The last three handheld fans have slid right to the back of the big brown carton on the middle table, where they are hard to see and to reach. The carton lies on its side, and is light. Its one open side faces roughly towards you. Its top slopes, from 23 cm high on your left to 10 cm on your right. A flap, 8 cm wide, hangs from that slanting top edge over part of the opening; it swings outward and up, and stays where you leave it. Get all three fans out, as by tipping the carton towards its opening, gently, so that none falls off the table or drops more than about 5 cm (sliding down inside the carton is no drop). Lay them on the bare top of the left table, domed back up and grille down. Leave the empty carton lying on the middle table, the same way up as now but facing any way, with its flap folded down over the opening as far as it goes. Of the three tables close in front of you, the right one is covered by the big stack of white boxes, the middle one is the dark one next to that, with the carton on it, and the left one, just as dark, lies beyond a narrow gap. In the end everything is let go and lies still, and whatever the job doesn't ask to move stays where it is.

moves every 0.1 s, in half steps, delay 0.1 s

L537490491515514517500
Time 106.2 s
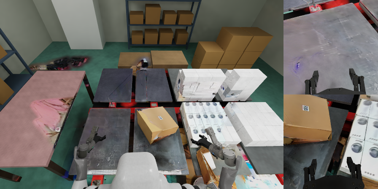C546 R603732363467559574592501540072e604732248 L412768385518562576597501476073e408750257

L577480482529530534500
L602484470531538540500
L600486469531536542500
L600486469531536542500
L604484468531538540500
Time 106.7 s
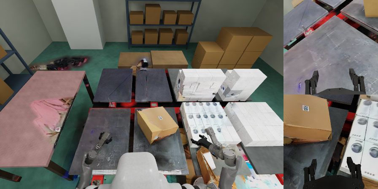C546 R603732363467559574592501540072e604732248 L433762381522545587579544457073e405746247

L602484470531538540500
L602484470531538540500
L600484471533538540500
L600484471533538540500
L600484471531536540500
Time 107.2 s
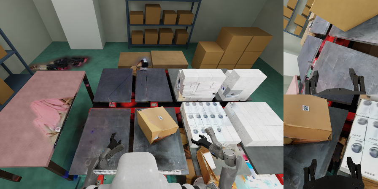C546 R603732363467559574592501540072e604732248 L454757375535530589544578456073e398740244

L600480471531536540500
L602476472533538540500
L600476475533538540500
L598476475535538540500
L598478473533536540500
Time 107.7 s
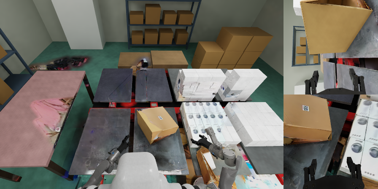C546 R603732363467559574592501540072e604732248 L479752368554521582499597476073e392738253

L596480475533536542500
L598476475533538540500
L596474475535536540500
L597474477535536540500
L598474475533536540500
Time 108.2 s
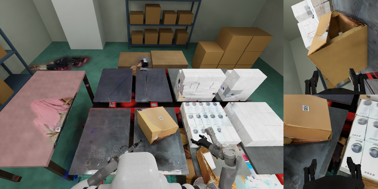C546 R603732363467559574592501540072e604732248 L503747362570522568460591512073e392740267

L597472477535536540500
L559480486522522520500
L520488499506508506500
hold
hold
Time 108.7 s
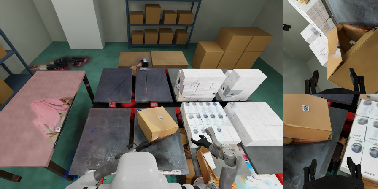C546 R603732363467559574592501540072e604732248 L517743358577526558447576536073e397743281

hold
hold
L517514507492510505500
L533530516487522511500
L538524529493516509500
L541516533498504504500
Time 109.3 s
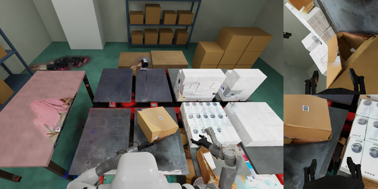C546 R603732363467559574592501540072e604732248 L522748361581534548446576537073e401744287

L546518525
L546518525
L537496513494498496493
L528472500487494493493
L520462499479490488483
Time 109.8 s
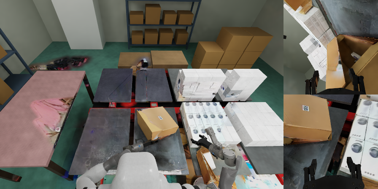C546 R603732363467559574592501540072e604732248 L531750365580535548446578533069e410747293

L514464503475488486486
L509470511469484482473
L505476516462482481480
L503482518460480479470
L501482520460480479480
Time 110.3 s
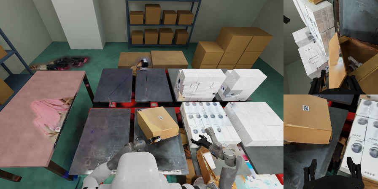C546 R603732363467559574592501540072e604732248 L533743368579538548457590499031e421751294

L503482518458480481470
L501480520458480481479
L501488514477488488489
L493506513492492499494
L492512507498496502495
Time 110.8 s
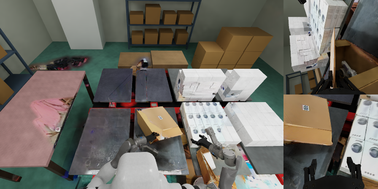C546 R603732363467559574592501540072e604732248 L535738370579539547471592472006e429754294

L492512507498496502495
L494514504498498502495
L494514504
L492512505
L492512505
L494514504
L494512504
L494512504
L494512504
L494512504
L480508505498504502495
L469504508498510502495
L457502511498512504495
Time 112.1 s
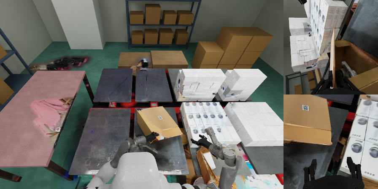C546 R603732363467559574592501540072e604732248 L534738370580539545470592473006e428753294

L453502515500514504495
L445502518500518502496
L439504519500520502496
L437504521500520502496
L439504523500520502496
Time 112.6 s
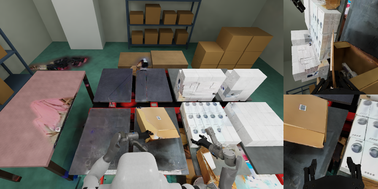C546 R603732363467559574592501540072e604732248 L521737371588540527465591479005e417748298

L441506522500520502496e452462528
L443504522500522502496e452458530
L447504520500520504496
L451504518500518504496
L463504515500514502496
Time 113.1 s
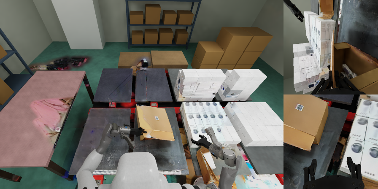C546 R603732363467559574592501540072e604732248 L510737374591540510461591486005e408740304

L471504512502512502496
L482510507500508502496e479476514
L486516507e478478508
L492522501
L494526494
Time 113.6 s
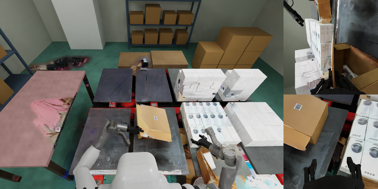C546 R603732363467559574592501540072e604732248 L505737376592539504461592490005e404736307

L495526484502498502496
L496526474502496504496
L497528460500496504496
L496528452502494504496
L496530450502494504496
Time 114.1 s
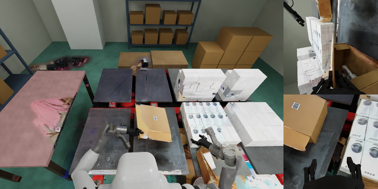C546 R603732363467559574592501540072e604732248 L505738372592538508463592492005e402738301

L496532448502494504496
L496534452502494504496
L495534454502494504496
L493534460500494504496
L493532462500494504496
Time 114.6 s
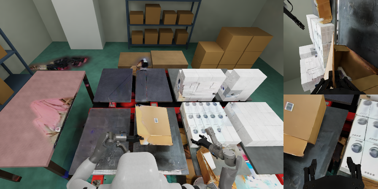C546 R603732363467559574592501540072e604732248 L505740361592536515464593495005e399742289

L494530472500494504496
L492528478500494504496
L493526482500494504496
L493526484500496504496
L491524489
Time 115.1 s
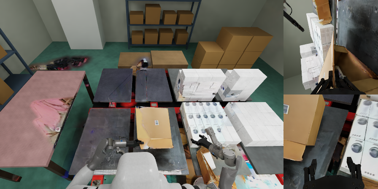C546 R603732363467559574592501540072e604732248 L505743354592534519466594496005e397743280

L491524491500496504496
L493524490500496504496
L493522490498496504496
L491520493498496504496
L491520493500494504496
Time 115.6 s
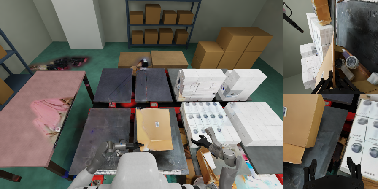C546 R603732363467559574592501540072e604732248 L505745351592534521466594496005e396744275

L492518499
L494514502
L494512504
L494512504
L494512504
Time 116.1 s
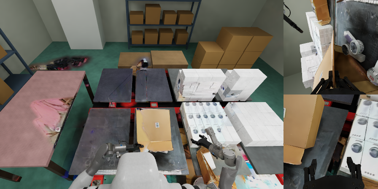C546 R603732363467559574592501540072e604732248 L505745350591534522466594497005e396744273

L494512504
L494512504
L494512504
L494512504
L494512504
L494512504
L494512504
L494512504
L494510504
L496510502502496502496
L501510514
L504508524500496500496
L507510540
L509512545498496502496
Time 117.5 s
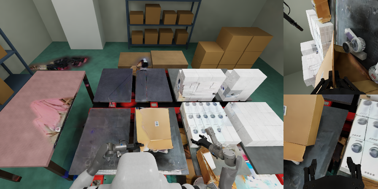C546 R603732363467559574592501540072e604732248 L506745353591533524467594498005e398745275

L508512552
L508512556496498504496
L506514558494498506495
L506514558494500506494
L502512554493502509493
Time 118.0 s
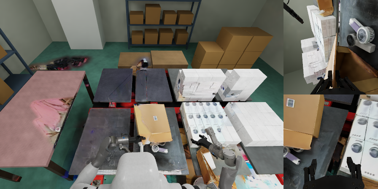C546 R603732363467559574592501540072e604732248 L509742367591532525468595497009e404745288

L500510552493504509492
L500506552491508509492
L500502556489510509492
L502500560489510509492
L504496560490512507493
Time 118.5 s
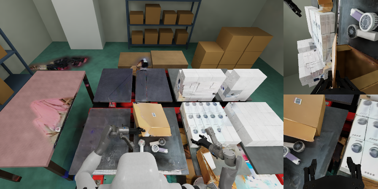C546 R603732363467559574592501540072e604732248 L508739381591538517463593492007e408740304

L504496556492512505494
L502494558492508505495
L500498552492506503500
L501496544494506502500
L501496534494506500500
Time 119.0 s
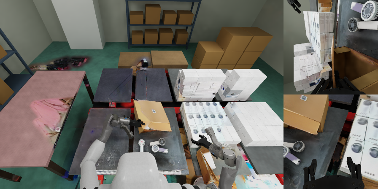C546 R603732363467559574592501540072e604732248 L508738393591540507461591489005e414732317

L502496528496504500496
L503498516
L504498504e497486508
Le492490505
hold
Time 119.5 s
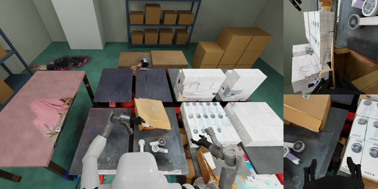C546 R603732363467559574592501540072e604732248 L509738397591541504460591488005e416728322

hold
hold
L500498498500502500519
L500498498500502500519
L500502494506496502536
L497506488510490501524
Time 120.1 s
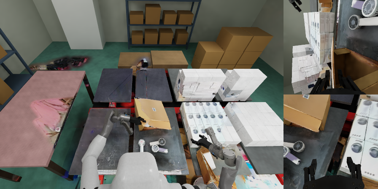C546 R603732363467559574592501540072e604732248 L509738397591541505460591489024e415728321

L496510476512484499535
L496516468516478499524
L491530461514484499523
L485544457508490497511e467534436
L474562480502494498506e475520454
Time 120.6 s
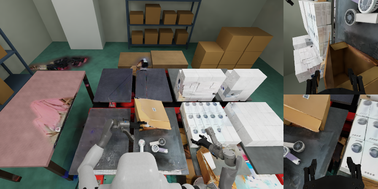C546 R603732363467559574592501540072e604732248 L506743391589539524461592495071e410737309

L470574496
L467572520
L467562539
L475538546
L483520545
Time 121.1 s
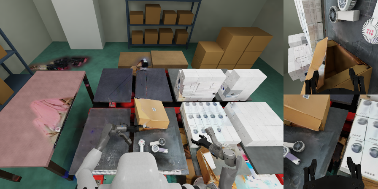C546 R603732363467559574592501540072e604732248 L499759396588540524460592494072e408739306

L493508537e504478532
L496502528e498476528
L495502514
L496502506
hold
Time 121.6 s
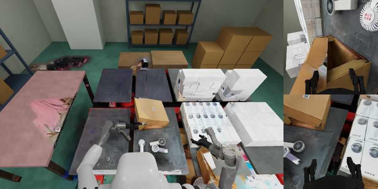C546 R603732363467559574592501540072e604731248 L498760401589539524461592494072e408736309

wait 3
R466532495498478496500 L488500477496500500500
R433564489493456492500 L478498449494500498500
R419586484489448491491 L476498446481498491500
R419586484491448491491e544442499 L481496453471496486500
R419586484491448491490e553432510 L484496469459492483500
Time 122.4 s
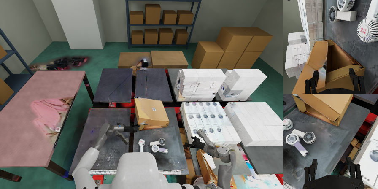C546 R587745361448563558573497569065e609726250 L494758392591536521467593482072e403736305

R420592478487448489494 L486496475448492478500e476484496
R418588480489446491492 L489496481444492476500e482484499
R419582484491446491495e550432575 L485498485444492478500
R421580484491448491493e549420593 L487496483444492478500
R424584481491446487495 L487494485444490476500
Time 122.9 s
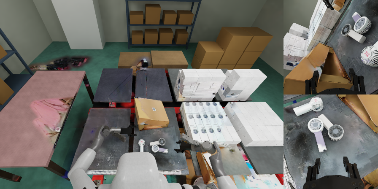C546 R566766357434571524533499594054e619712260 L491756387596524513490577437072e399734303

R457550489493468492500 L489494483442490476495
R484514503500488498500 L489498481442492476495
R498498506e507478512 L489496481442492474495
Re509472507 L487496483442492474500
R504502498 L487494483442492474500
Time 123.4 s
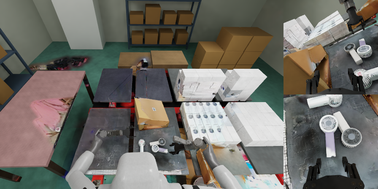C546 R560772356433573513520500598051e622707271 L489753384599508513508539408067e397735299

L489492483442490474500
L489494481444490476500
L489494481444492476500
Re504482506 L489492483442492474500
Re507478508 L489492483442490474500
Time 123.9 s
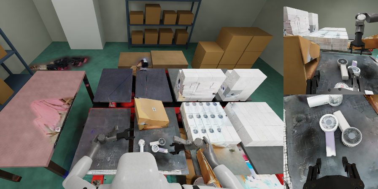C546 R560772356433573513520500598051e623705271 L485750380597492521520479404066e394737291

L489492481444490474495
L489492481444492474495
L489492481442492474500
L489492481442492474500
L490492479444492474500e498510444
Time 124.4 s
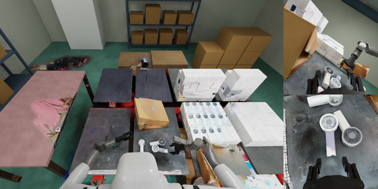C546 R561772355433573513519500598051e624703272 L482748376592485536516430430062e391738280

L491492481444490474500e502512442
Re502486506 L491490481444490472500
Re502486506 L490490479444492474500
L493496484467496486500
L499498490492500497500
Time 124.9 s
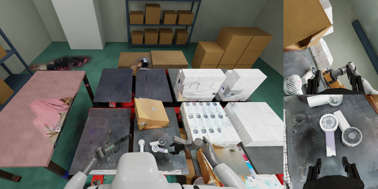C546 R561772355434574513519500598051e624701272 L480746373586486549503406467062e390739270

hold
hold
hold
hold
hold
R482524503
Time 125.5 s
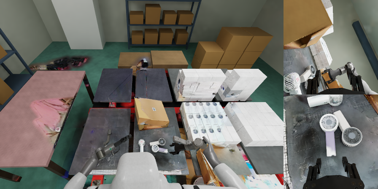C546 R561772355433573513519500598051e623703273 L480746372586486550502405469062e390738268

R464548507
R452556508498498500500
R455550509
R463540509
R470534506
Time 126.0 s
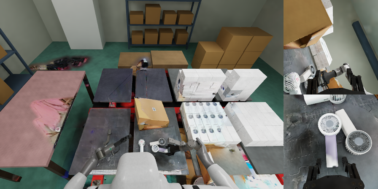C546 R553783357434574512518500598051e620713275 L480746372586486550502405469062e390738268

R484520503500500502460
R492506501500500502460
R500500502500500500461
R500500500500500500473
R500500500500500500472
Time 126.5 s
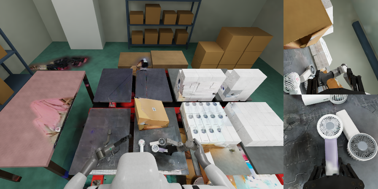C546 R550787358434574512518500598028e618717276 L480746372586486550502405469062e390738268

R500502500500500500472
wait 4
R498470500
R496438500498500502490
R480422507493504511490
R467426512485510517490
R443434518474516530490
